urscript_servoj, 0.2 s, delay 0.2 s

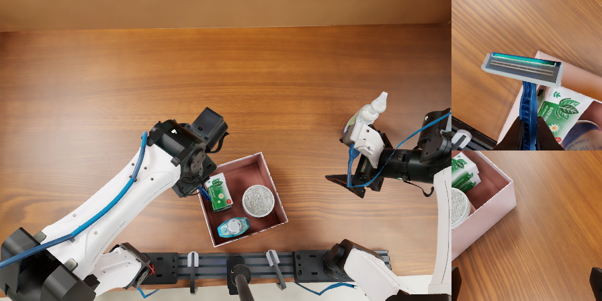R joints -25 71 61 -76 -44 -87, 231 -225 201, 32 62 -72, 89 -45 0, 95. L joints -37 87 66 -71 0 -76, 200 101 128, -2 1 -100, 63 -78 -2, 9. Camera 64 29 787, 30 -1 -95, -1 -100 0
servoj([-0.4283, 1.2473, 1.0599, -1.3328, -0.7680, -1.5181]) # right
rq_move(2) # right
servoj([-0.6392, 1.5109, 1.1600, -1.2477, -0.0051, -1.3229]) # left
rq_move(232) # left

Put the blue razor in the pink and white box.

servoj([-0.5811, 1.3197, 1.0985, -1.2183, -0.7671, -1.3897]) # right
rq_move(0) # right
servoj([-0.8133, 1.5781, 1.2435, -1.2450, -0.0062, -1.2326]) # left
rq_move(255) # left
